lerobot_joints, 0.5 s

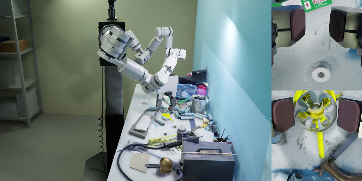R joints 146 -105 32 64 -140 105 136, 383 -48 42, 0 0 -100, -97 -23 0, 42. L joints -127 -96 140 -107 -33 132 -59, 439 206 156, 0 0 -100, -20 -98 0, 38. Torso joints 362. Base. Camera -9 -1866 884, 9 94 -34, 100 -9 0
{"right_j1.pos": 146.1, "right_j2.pos": -104.9, "right_j3.pos": 32.4, "right_j4.pos": 63.8, "right_j5.pos": -139.5, "right_j6.pos": 105.5, "right_j7.pos": 136.2, "right_grip.pos": 42, "left_j1.pos": -126.6, "left_j2.pos": -95.8, "left_j3.pos": 139.9, "left_j4.pos": -107.5, "left_j5.pos": -33.3, "left_j6.pos": 131.7, "left_j7.pos": -59.2, "left_grip.pos": 37, "t1.pos": 361.8, "forward.pos": 0.0, "left.pos": 0.0, "turn_left.pos": 0.0}

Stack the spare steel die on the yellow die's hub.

{"right_j1.pos": 146.4, "right_j2.pos": -104.7, "right_j3.pos": 31.9, "right_j4.pos": 63.9, "right_j5.pos": -139.1, "right_j6.pos": 105.2, "right_j7.pos": 136.3, "right_grip.pos": 41, "left_j1.pos": -126.6, "left_j2.pos": -95.8, "left_j3.pos": 139.9, "left_j4.pos": -107.5, "left_j5.pos": -33.3, "left_j6.pos": 131.7, "left_j7.pos": -59.2, "left_grip.pos": 37, "t1.pos": 361.8, "forward.pos": 0.0, "left.pos": 0.0, "turn_left.pos": 0.0}
